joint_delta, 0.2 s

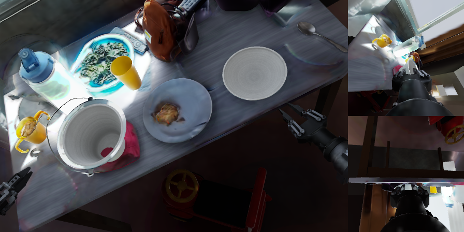R joints -54 17 -33 103 -122 -33 -29, 476 -336 15, 95 16 -26, -17 99 0, 28. L joints 1 -7 51 -80 -126 38 30, 560 355 190, 61 -71 -35, -8 -49 87, 32. Camera 141 -97 844, 50 6 -87, -37 -89 -27

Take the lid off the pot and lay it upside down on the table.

done
